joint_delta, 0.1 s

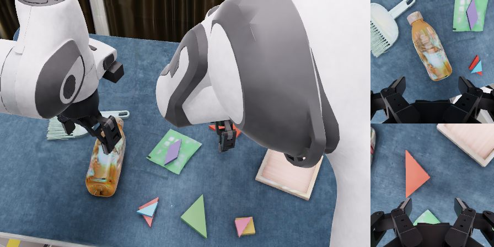R joints 35 17 -13 -138 6 156 42, 468 -64 57, 3 -1 -100, -93 -36 -3, 69. L joints 8 -18 -23 -162 -12 145 -26, 351 176 143, 0 -1 -100, -37 -93 1, 85. Camera -90 -79 820, 60 10 -80, 16 -99 0

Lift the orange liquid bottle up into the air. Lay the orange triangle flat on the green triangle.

R459548513565533465459501 L518550475503501548412501
